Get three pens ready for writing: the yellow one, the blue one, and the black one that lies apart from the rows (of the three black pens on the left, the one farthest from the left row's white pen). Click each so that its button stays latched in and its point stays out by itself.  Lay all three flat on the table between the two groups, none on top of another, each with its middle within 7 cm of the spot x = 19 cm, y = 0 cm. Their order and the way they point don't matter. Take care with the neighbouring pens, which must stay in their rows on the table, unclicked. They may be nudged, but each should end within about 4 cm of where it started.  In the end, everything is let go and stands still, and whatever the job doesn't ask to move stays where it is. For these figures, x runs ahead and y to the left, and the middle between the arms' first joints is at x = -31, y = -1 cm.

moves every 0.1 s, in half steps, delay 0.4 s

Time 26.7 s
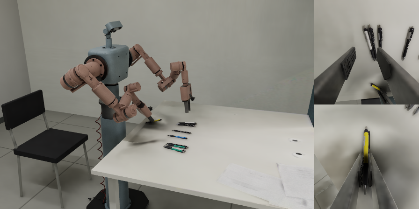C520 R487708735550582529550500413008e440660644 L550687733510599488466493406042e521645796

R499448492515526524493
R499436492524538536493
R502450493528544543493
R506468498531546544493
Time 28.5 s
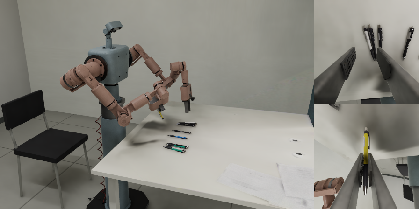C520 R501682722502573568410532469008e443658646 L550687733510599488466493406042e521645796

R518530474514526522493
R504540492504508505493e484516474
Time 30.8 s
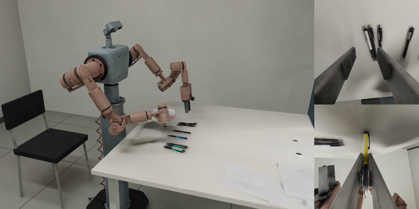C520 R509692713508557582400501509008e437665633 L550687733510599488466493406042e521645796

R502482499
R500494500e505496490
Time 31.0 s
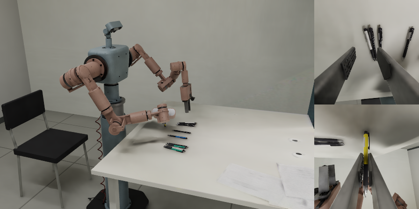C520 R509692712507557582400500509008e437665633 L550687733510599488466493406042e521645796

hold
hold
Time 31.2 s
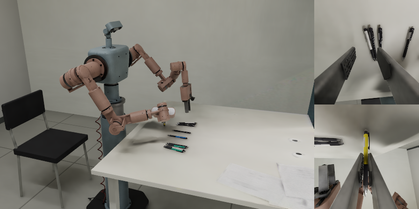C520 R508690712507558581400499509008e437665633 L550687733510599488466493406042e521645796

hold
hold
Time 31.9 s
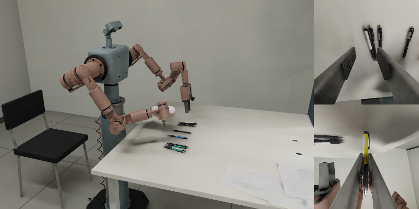C520 R508688712507558581400500509008e438664632 L550687733510599488466493406042e521645796

R529500481449464463493e566418493
R530508477447464464493e556424497
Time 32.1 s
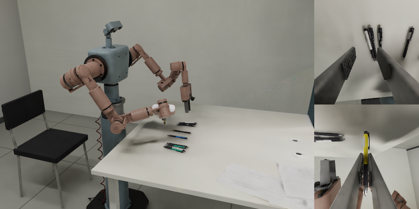C520 R509685711506560579400502506008e441662631 L550687733510599488466493406042e521645796

R528516473447462464493
R529520468449464463493
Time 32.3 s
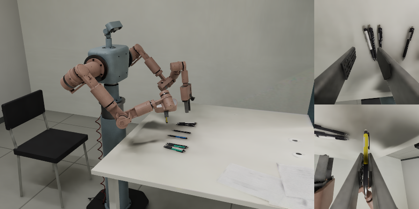C520 R512683709505574567402516490008e450653631 L550687733510599488466493406042e521645796

R528522466449464463493
R528528460449464463493
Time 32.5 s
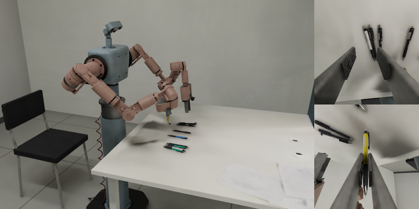C520 R514684708507583556406523477008e454647630 L550687733510599488466493406042e521645796

R529528458449464463493
R530532449447464464493
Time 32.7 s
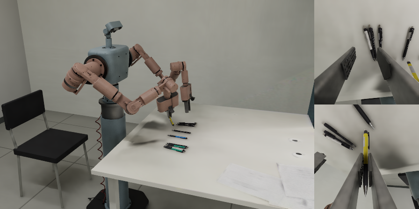C520 R518687704513592536416530454008e459640632 L550687733510599488466493406042e521645796

R535536443447464464493
R538538442449464465493
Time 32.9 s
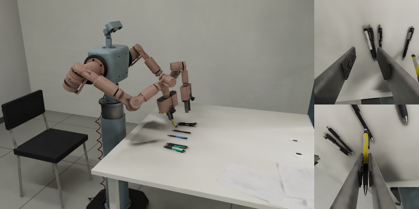C520 R520690700520595524425530442008e460637632 L550687733510599488466493406042e521645796

R539540437452466466493
R523546458469480479493
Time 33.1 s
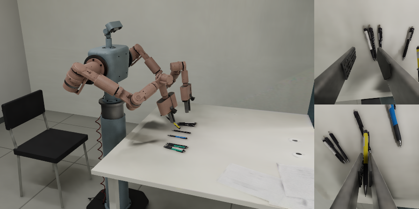C520 R523693695530595509438527427008e461636632 L550687733510599488466493406042e521645796

R508552482487492492493
R502538495497496497493
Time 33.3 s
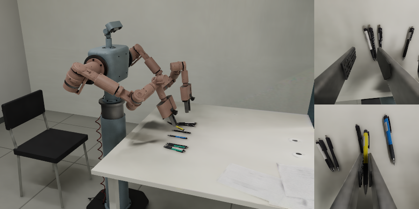C520 R527697689542590496452519414008e461636631 L550687733510599488466493406042e521645796

R499524498
R499510498
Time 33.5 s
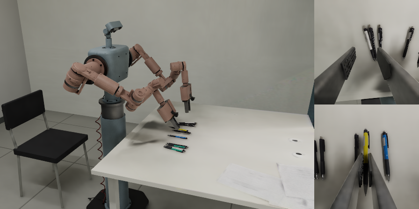C520 R531700684553584488464510407008e460636630 L550687733510599488466493406042e521645796

hold
hold
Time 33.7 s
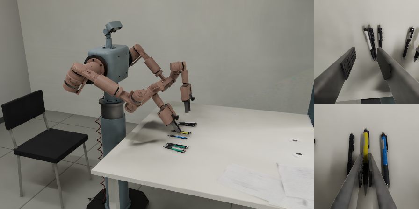C520 R532706683556582486466507406008e459638629 L550687733510599488466493406042e521645796

hold
R500500500498500501523
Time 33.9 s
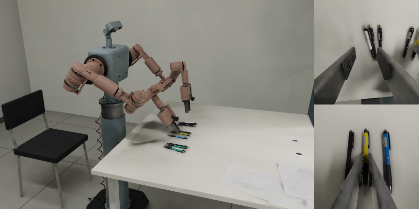C520 R532706683556582487467508406008e459639629 L550687733510599488466493406042e521645796

R500496500498500501523
R491484503500500500509
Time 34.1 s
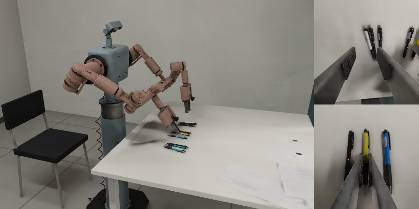C520 R532707683556582487467508406008e458639629 L550687733510599488466493406042e521645796

R482474504
R468450488
R455430469
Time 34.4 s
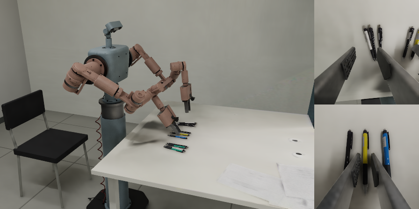C520 R532707682556582486466507406025e458639629 L550687733510599488466493406042e521645796

R468438429
R484452391e488496400
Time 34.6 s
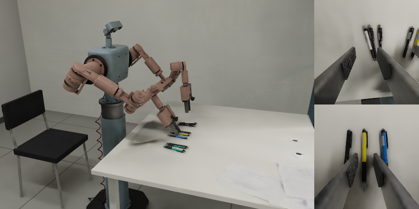C520 R530706683556582486466507406029e459639629 L550687733510599488466493406042e521645796

R489460381e479496395
R488466390
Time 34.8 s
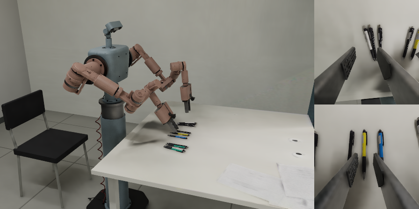C520 R526699682556582486467507406029e459637626 L550687733510599488466493406042e521645796

R492476420
R497484446
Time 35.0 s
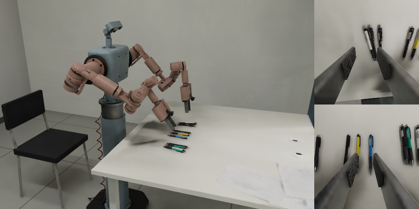C520 R523692670556582487468507406029e459636615 L550687733510599488466493406042e521645796

R499492475
R501498491
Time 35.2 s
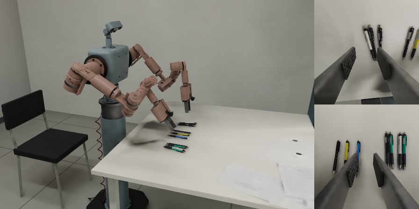C520 R522689662556582487467507406029e457635607 L550687733510599488466493406042e521645796

hold
hold
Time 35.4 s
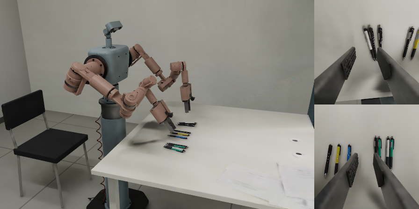C520 R521687654556582486466507406029e455634600 L550687733510599488466493406042e521645796

hold
hold
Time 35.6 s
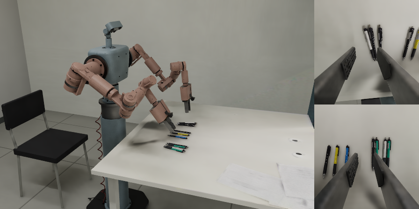C520 R521687652556582486466507406029e455633598 L550687733510599488466493406042e521645796

hold
hold
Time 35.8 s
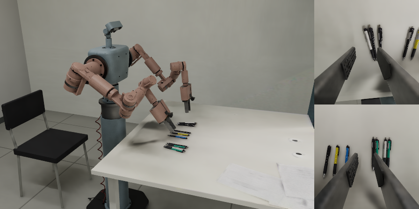C520 R521687652556582486466507406029e455633598 L550687733510599488466493406042e521645796

hold
hold
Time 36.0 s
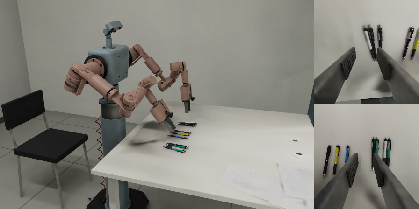C520 R521687652556582486466507406029e455633598 L550687733510599488466493406042e521645796

hold
hold
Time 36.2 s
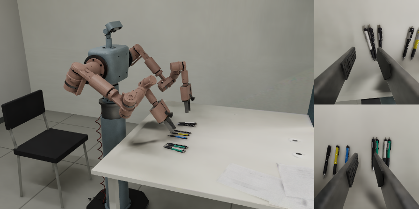C520 R521687652556582486466507406029e455633598 L550687733510599488466493406042e521645796

hold
hold
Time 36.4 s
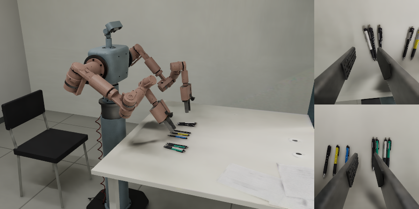C520 R521687652556582486466507406029e455633598 L550687733510599488466493406042e521645796

done
